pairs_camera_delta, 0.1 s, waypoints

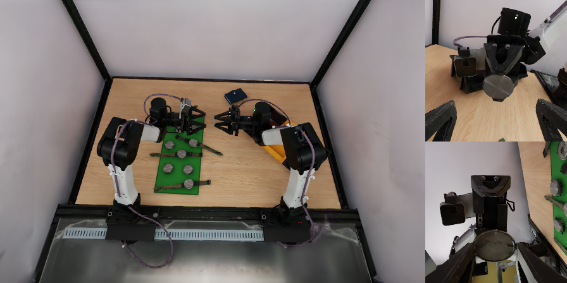R 19 -83 962, -100 -5 3, -1 71 71, 39. L -40 -89 958, 100 1 7, 5 68 -73, 76. Camera 972, 3 -50 -87

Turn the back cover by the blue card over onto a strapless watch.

R: position x=-6 y=-10 z=-19 rotation rx=+2.5 ry=-2.3 rz=-0.7 grip=-6 | L: position x=+7 y=-3 z=-16 rotation rx=+3.4 ry=+1.7 rz=+1.1 grip=+1
